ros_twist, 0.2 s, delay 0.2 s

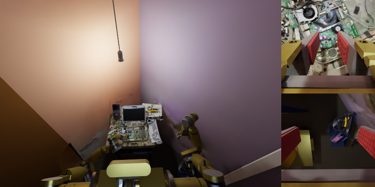R 411 -438 134, 0 -1 -100, 2 -100 1, 83. L 490 94 80, 48 -18 -86, -37 -93 -1, 29. Camera -82 -40 1237, 70 -2 -71, -4 -100 -1

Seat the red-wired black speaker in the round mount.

right_twist: {linear: {x: 0.000, y: 0.000, z: 0.000}, angular: {x: 0.00, y: 0.00, z: 0.00}}
right_gripper: {position: 0.083}
left_twist: {linear: {x: 0.031, y: -0.053, z: -0.020}, angular: {x: 0.22, y: -0.25, z: -1.17}}
left_gripper: {position: 0.030}
